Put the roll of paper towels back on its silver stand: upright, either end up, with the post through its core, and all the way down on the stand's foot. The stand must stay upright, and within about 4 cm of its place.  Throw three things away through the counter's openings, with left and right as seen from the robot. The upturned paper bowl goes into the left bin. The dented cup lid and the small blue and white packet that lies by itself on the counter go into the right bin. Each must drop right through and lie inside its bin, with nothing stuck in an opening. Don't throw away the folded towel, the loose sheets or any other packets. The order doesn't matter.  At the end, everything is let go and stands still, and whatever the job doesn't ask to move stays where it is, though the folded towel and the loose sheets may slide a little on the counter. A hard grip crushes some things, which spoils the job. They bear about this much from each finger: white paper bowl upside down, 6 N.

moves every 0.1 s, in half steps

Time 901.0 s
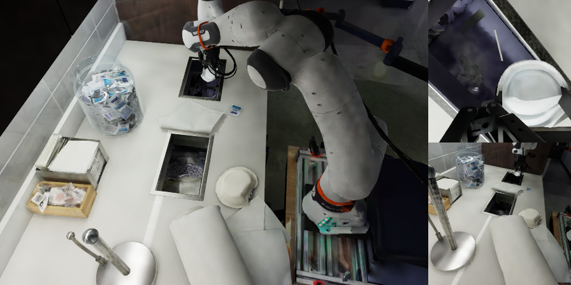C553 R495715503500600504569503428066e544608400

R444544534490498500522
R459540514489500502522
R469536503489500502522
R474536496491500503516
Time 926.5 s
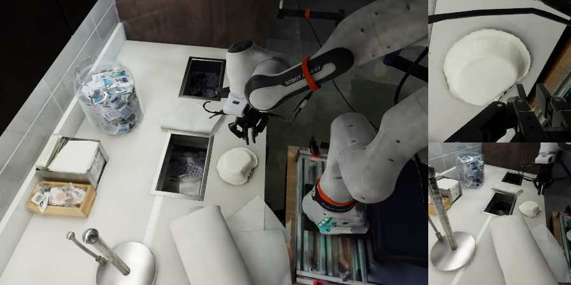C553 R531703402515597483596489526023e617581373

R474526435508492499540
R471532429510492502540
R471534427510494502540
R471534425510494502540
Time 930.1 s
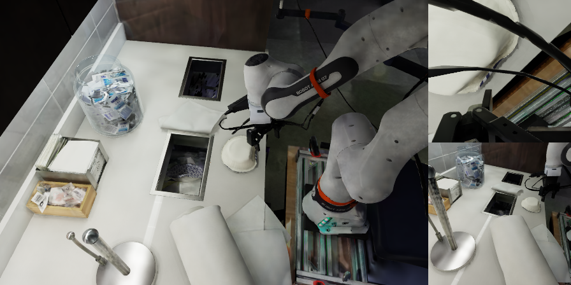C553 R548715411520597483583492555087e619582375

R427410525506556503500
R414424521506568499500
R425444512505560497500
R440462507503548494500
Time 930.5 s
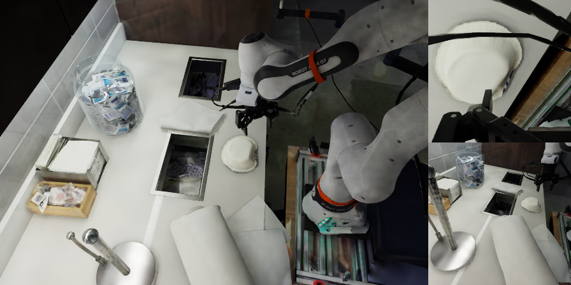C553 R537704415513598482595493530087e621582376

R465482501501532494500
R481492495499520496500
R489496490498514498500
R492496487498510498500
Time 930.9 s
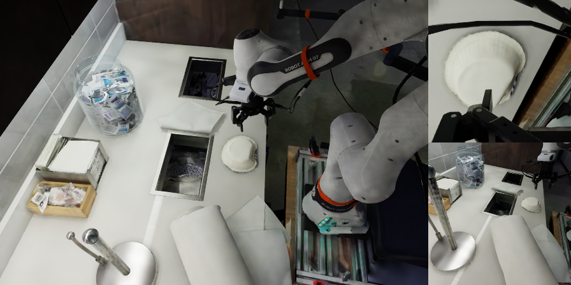C553 R535703417514598482597491523087e617581376

R490496484498508500500
R490496484498508500500
R492496489498506500500
R497498493
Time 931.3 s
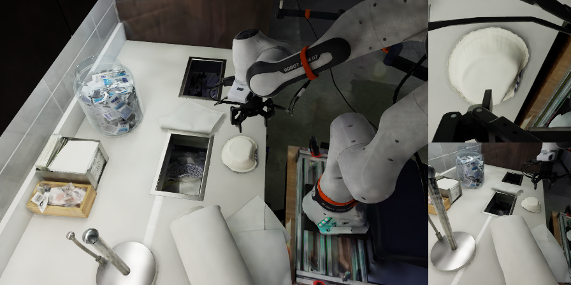C553 R534703415513597481598491520087e617581375

hold
hold
hold
hold
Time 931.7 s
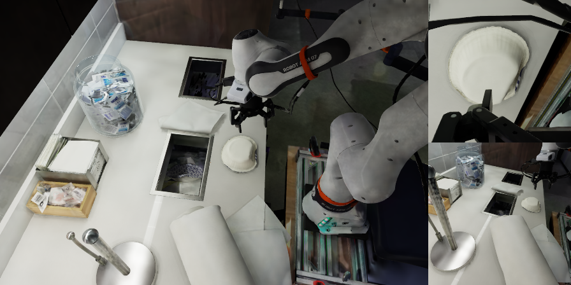C553 R534703415513597481598490519087e616581375

hold
hold
hold
hold
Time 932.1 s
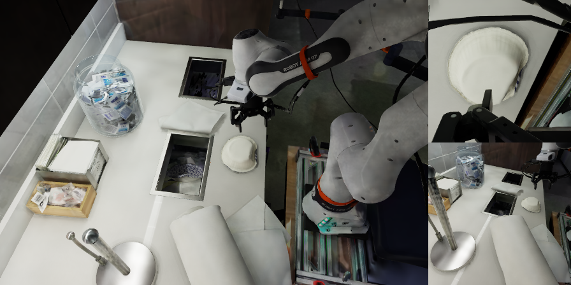C553 R534703415513597481598490519087e617581375

R503502496502502500460
R505504493504506499460
R512508486509516497460
R520514479511522496460
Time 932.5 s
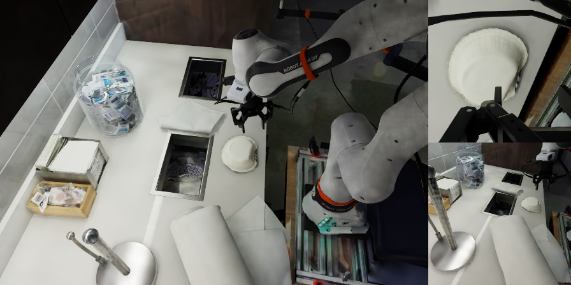C553 R534703415514597482598489514062e617581374

R525520472515526496460
R527522470518528499460
R525522472520530501460
R525520472522530501460
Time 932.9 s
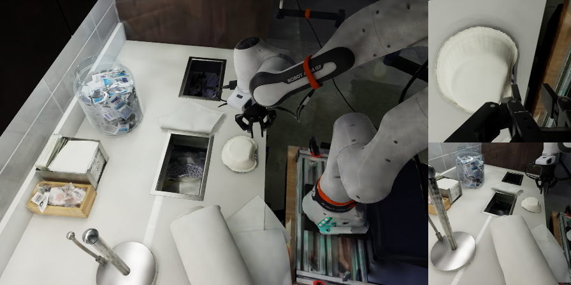C553 R538705411517598486598483499026e618581371

R523518471522530503469
R523518471524530504478
R520526473521526505487
R518534476519522505500
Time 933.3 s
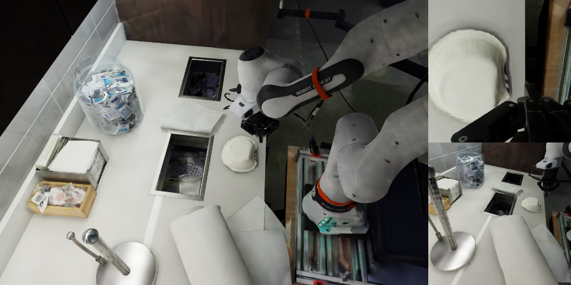C553 R542708407518598492597481482000e621581367

R511552483513514506500
R506566489511508506500
R503576494507502505500
R502584500506500503500
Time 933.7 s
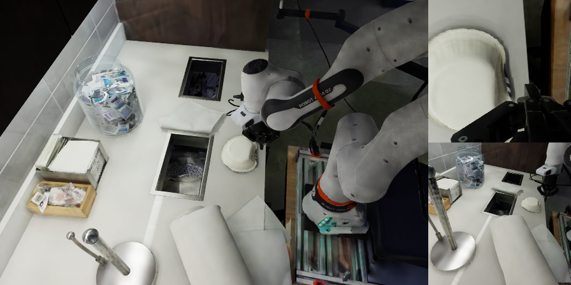C553 R543715405516599494596483477000e618580367

R501574504
R501562506
R499540504e468496523
R496524501503496505500e489500519
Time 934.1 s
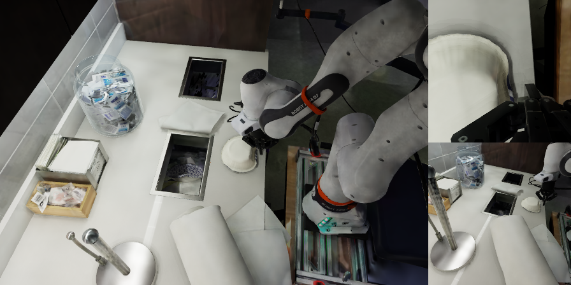C553 R544723405517598494595482476000e609578369

R489512508505496507500
R479504515505498507500
R471502528505492509500
R463502541505484509500
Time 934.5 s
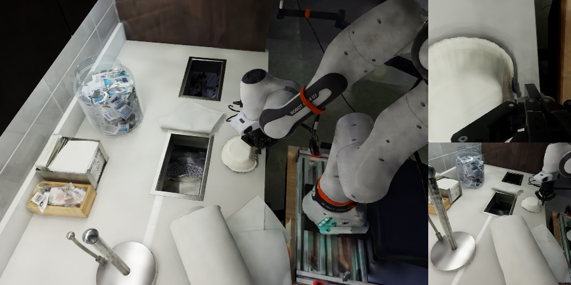C553 R542723407515599495596484476000e608578370

R455502552503470509500
R452502557503458507500
R448502559503450507500
R445504556503446507500
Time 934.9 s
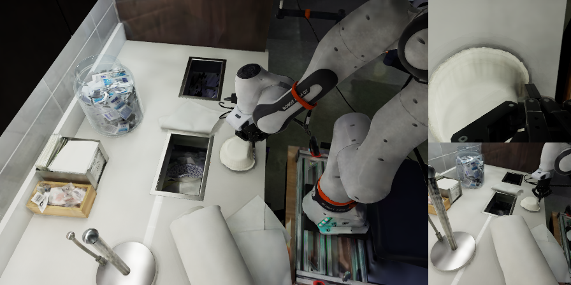C553 R536722414513599498599487493000e603578372

R444498550501448506500
R444492544501452506500
R461470526499464506500
R480450511499474506500
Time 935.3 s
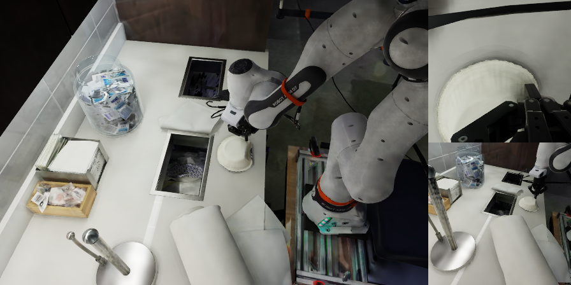C553 R530720420512599502598488512000e599578374

R509452481497476506500
R529456458497474508500
R536466453498476510500
R536476451498478510500
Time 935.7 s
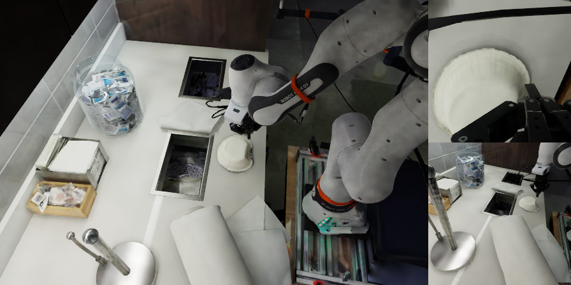C553 R532716418513599502597487521000e607578373

R526484462498484510500
R517488472499486508500e577520500
R509492481501490508500e556516503
R506496487501490506500
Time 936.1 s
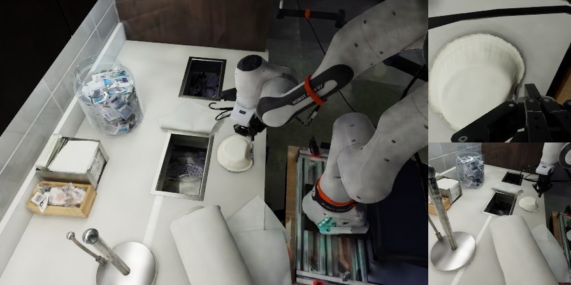C553 R534714415511599502596489524000e614580372

R504500488501492506500
R506500491499494504500
R503500492499496506500
R501500494
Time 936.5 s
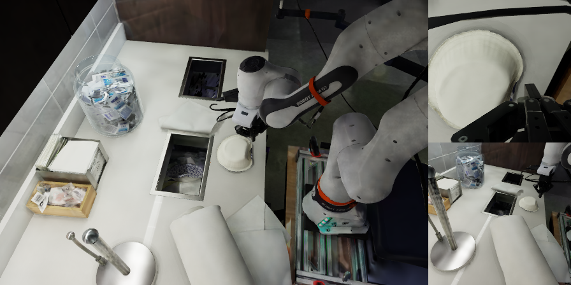C553 R535714414510599502596490526000e617581372

R497500495
R495500495
R494500499
R496502501
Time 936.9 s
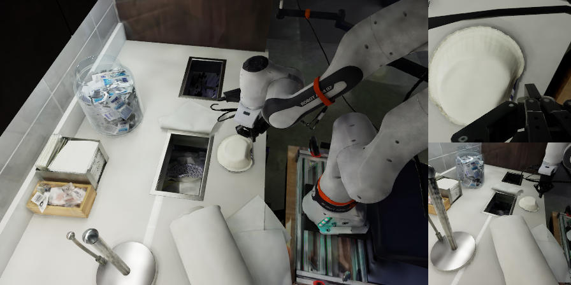C553 R535714413508600502596492527000e620581372

R497502504
R497502504
R497502504
R499502504
R499502504
R499502504
R492502511
R485502518500504500500
R464498539500512502500
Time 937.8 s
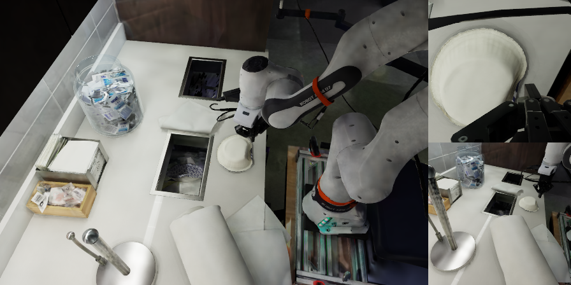C553 R534714414507600502596493526000e618581373

R446496558499520506500
R428494574497526508500
R418494584497530506500
R423506579497526504500
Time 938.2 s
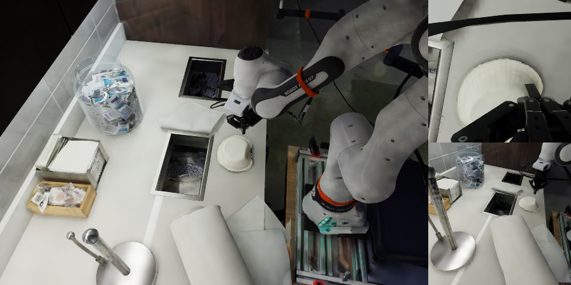C553 R525713423500600500599500514000e609579376

R432518572500522502500
R454544549500514500500
R473566530500508498500
R487564516
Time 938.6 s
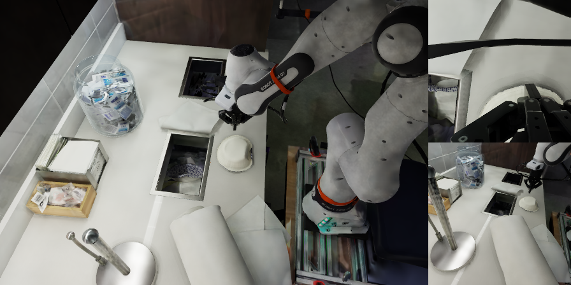C553 R519718429498600499600502507000e593578377

R492556511
R493534507
R493518505
R489502494
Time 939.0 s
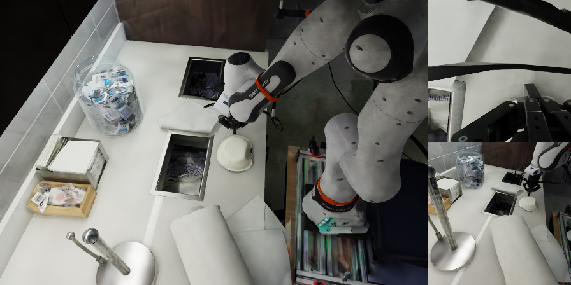C553 R519724430500600500600500507000e583579375

R482494483
R473488463498494502500
R466484446498490502500
R463482429498480502500
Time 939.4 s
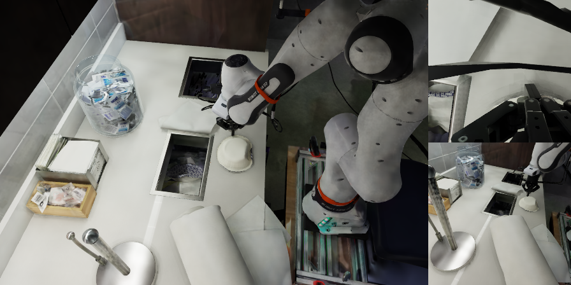C553 R516724428501600501599499512000e582578375

R462482417498474502500
R468482408496468501500
R475482405494466501500
R483482402494464501500
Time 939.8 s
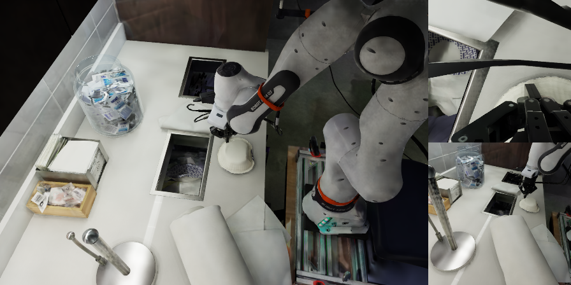C553 R511723418500600502596499528000e585578374

R489482403494462501500
R498482413494466501500
R504482426494472499500
R508468447494482499500
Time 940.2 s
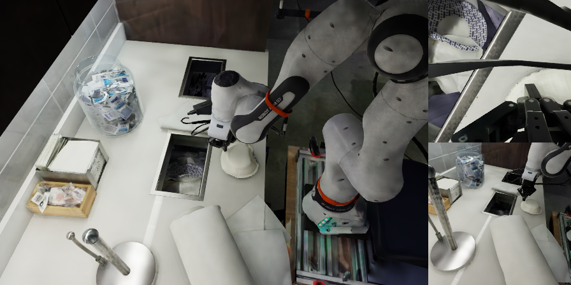C553 R509722408500600502590499543000e589578375

R508454465494490499500
R518430475492500499500
R530410478490508496500
R560410479488526488500
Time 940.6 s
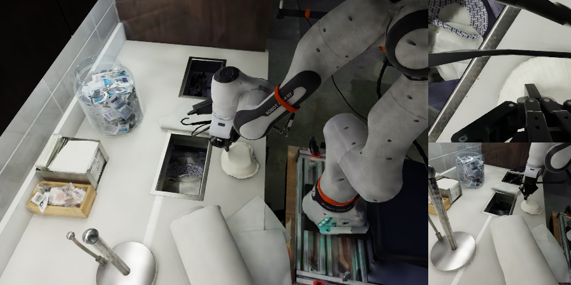C553 R512716405503600499590498544000e598578376

R587416475482542483500
R599432473483548481500
R599444473483548481500
R578458470486538486500
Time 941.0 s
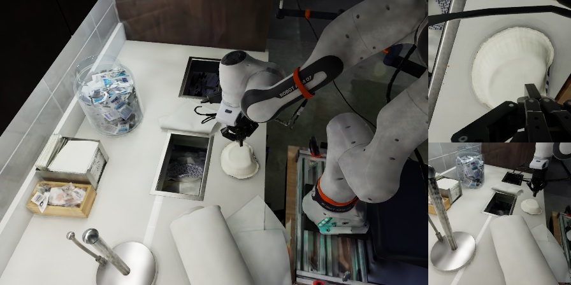C553 R525708404512599490596491526000e612580377

R558468469488530488500
R533478469491520493500
R519484471495514495500
R510486475496510497500
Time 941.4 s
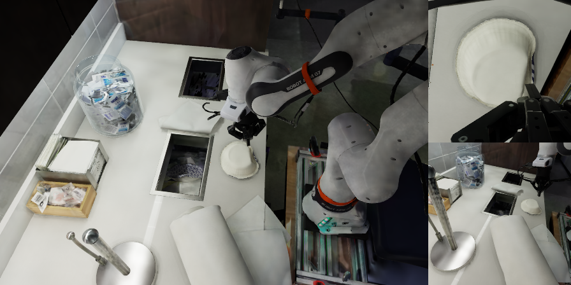C553 R529706403514598487598489519000e617581376

R510488477496508497500
R509488479496506499500
R509488479496506499500
R507488483
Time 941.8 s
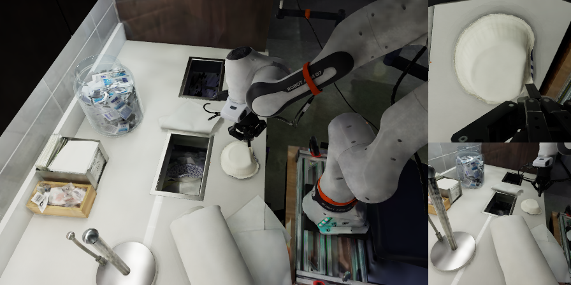C553 R530705401515598486598488517000e618582376

R504492486
R501496492
R501498496
hold
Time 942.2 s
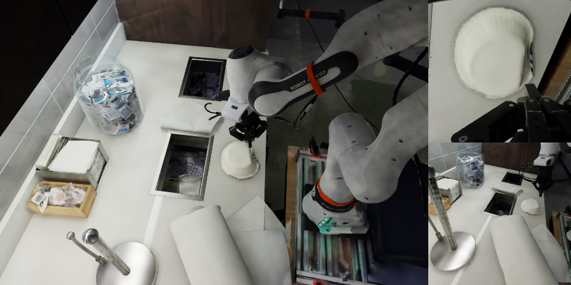C553 R530704400514598485598489516000e620582375

hold
hold
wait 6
R500502500502510498540
R500504498504520499540
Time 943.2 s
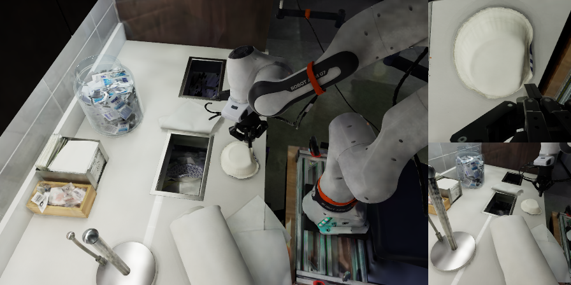C553 R530704400514598485598488514006e620582375

R503508492511552496540
R504514486515580492540
R505518481524606492540
R505522479528620490540
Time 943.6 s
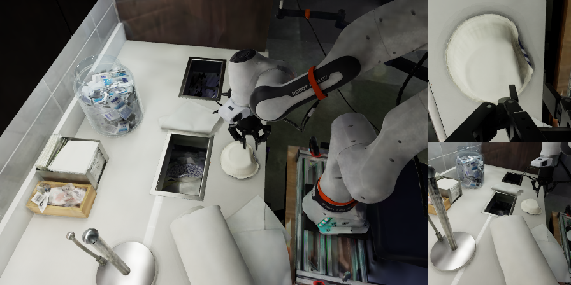C553 R532705397514598487595483473040e620581371

R506524477530630489540
R506524477530634489540
R506524477532634489534
R505524479532634487526
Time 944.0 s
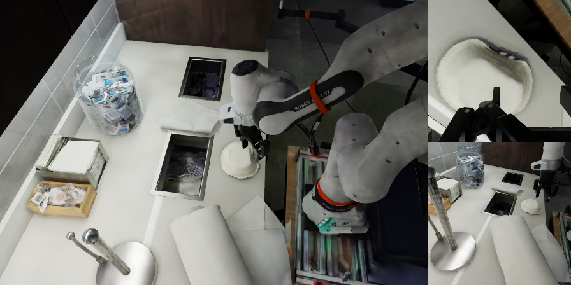C553 R533708392515599493555486418074e619580364

R505526479533636485517
R505526481533636485509
R503530482531628485500
R502532484529622484500
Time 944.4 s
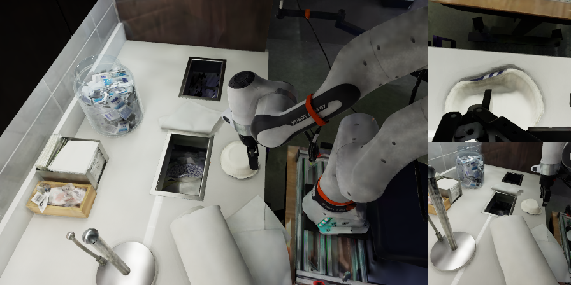C553 R534710388520598497490499401087e614579359

R500546490522590489500
R499560496515560492500
R496572499507532497500
R498580502502516498500
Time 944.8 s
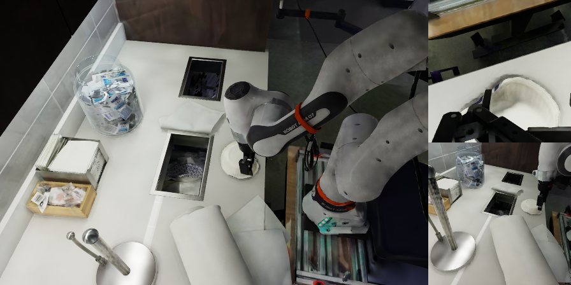C553 R534717387523597498460507409087e606577358

R495570503502508498500
R495558503
R495538505
R493522505
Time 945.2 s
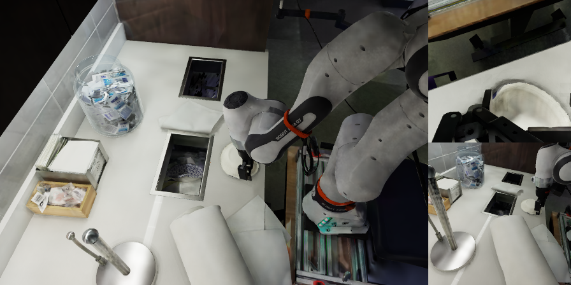C553 R535725386525597497457508410087e597576361

R498510514500500502500
R501504522
R508502540497498506500
R514500555495494507500
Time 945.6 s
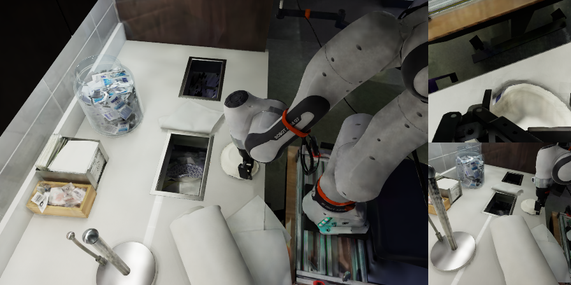C553 R536726388524597496456507411087e597576361

R517502572494486509500
R519502582494480511500
R515502587496476512500
R510502589496474512500
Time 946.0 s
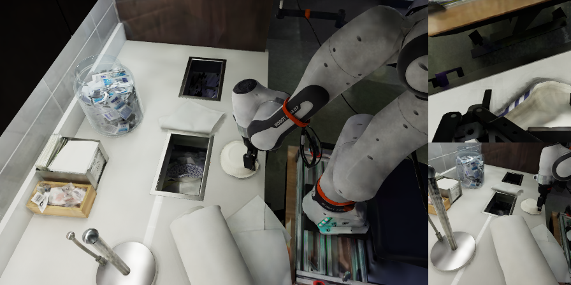C553 R539726398520598493460502408087e597576363

R502500591498472510500
R497502595498472510500
R491502596499472508500
R489504597501472506500
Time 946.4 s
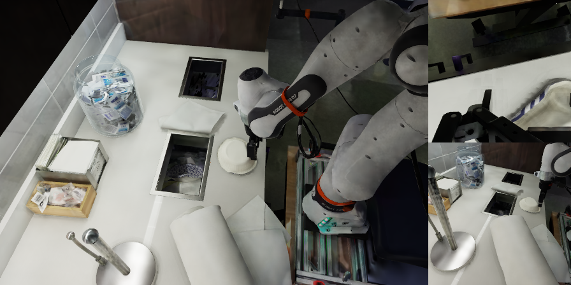C553 R539725408515599493470497405087e597577365

R484506599501472506500
R480506598501472506500
R477506598501472504500
R471506595501472504500
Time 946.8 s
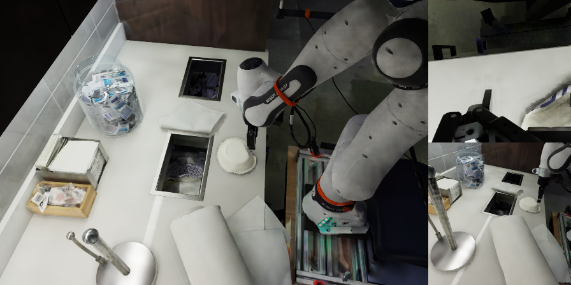C553 R537724420512599494481497402087e592577369

R472478577501478504500
R476450561502482502500
R484426536503512507500
R491410517503540509500
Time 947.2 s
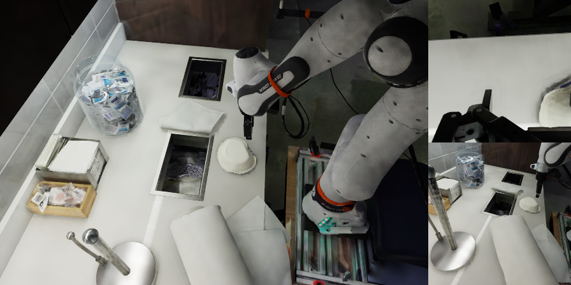C553 R533719428511599496482498402087e592577369

R495410493508578515460
R498414475511604518460
R498432459515618519460
R501448445517622519460
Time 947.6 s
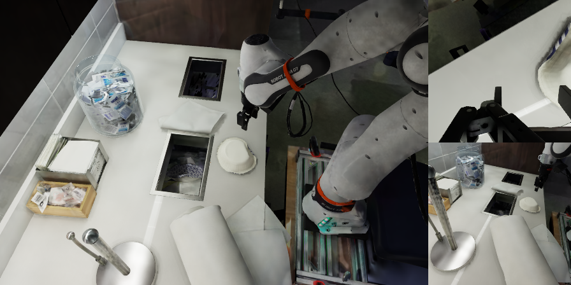C553 R531708426503600498436500423062e603577362

R502466448518606515460
R503478458518588513460
R504488474513556508460
R504494488509532507460
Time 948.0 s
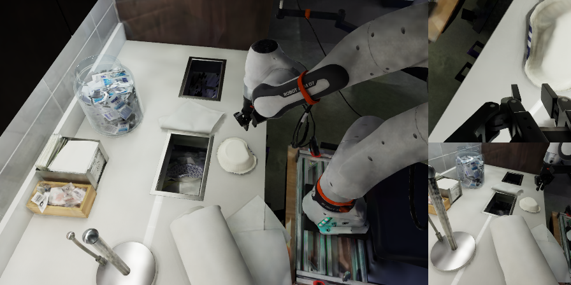C553 R531705420499600505410501456026e610578353

R504496499505514505469
R502498502503506505478
R501498504504502503487
hold
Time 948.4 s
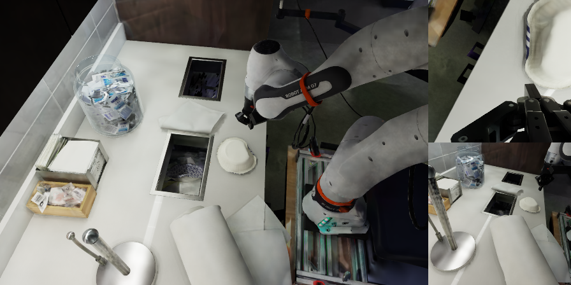C553 R531705420498600506408501460000e611578352

hold
hold
hold
hold
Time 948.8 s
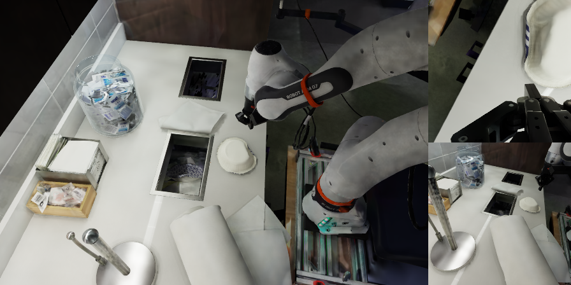C553 R531704420497600506408500460000e612579351

hold
hold
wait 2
R505516495499486496500
R510530487497474493500
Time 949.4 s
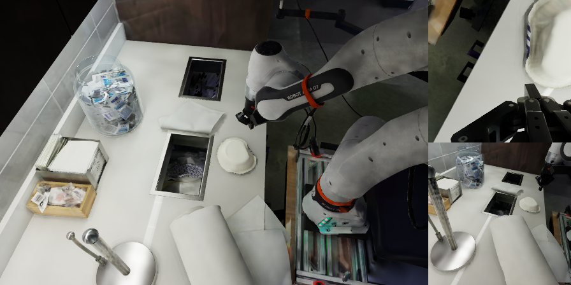C553 R532705420498600507409501458000e612579351

R513558480494458489500
R514580474490448488500
R507596481491458491500
R503602492493474493500
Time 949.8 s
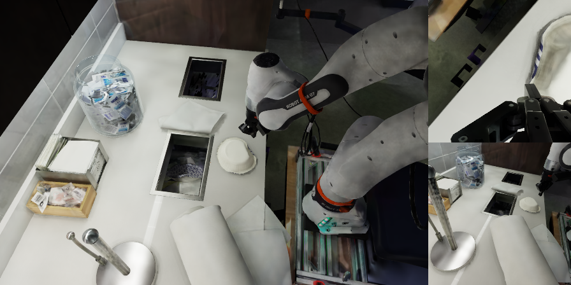C553 R534714416501600505419504442000e608578355

R500588500495486495500
R499572506495490495500
R497548508494492497500
R497528508496494497500
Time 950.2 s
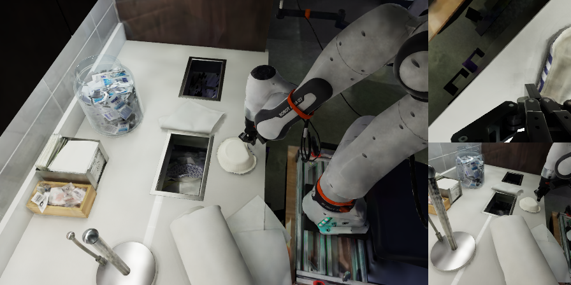C553 R535723415502600504421504439000e599576361

R485514506496494497500
R475504502
R458500497
R445498491
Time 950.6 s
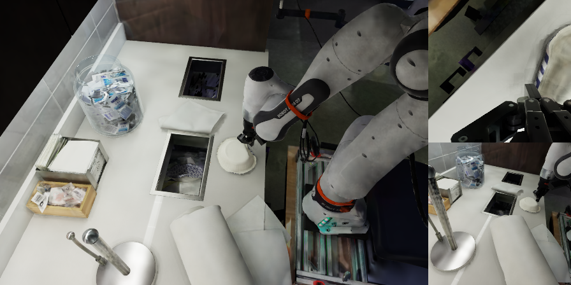C553 R532723415502600504422504437000e597576362

R435500486
R428502481
R426504478494502497500
R427504476495504495500
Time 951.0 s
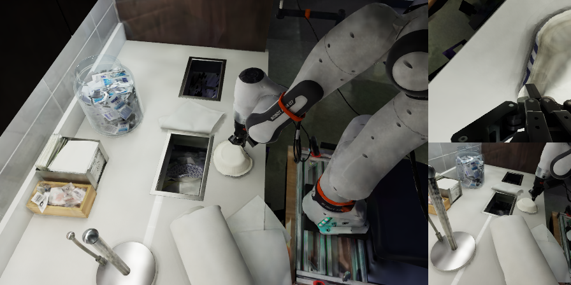C553 R524722412501600505423504436000e594576363

R436506480495504495500
R446506481495504495500
R463508488493502495500
R477508492493502495500
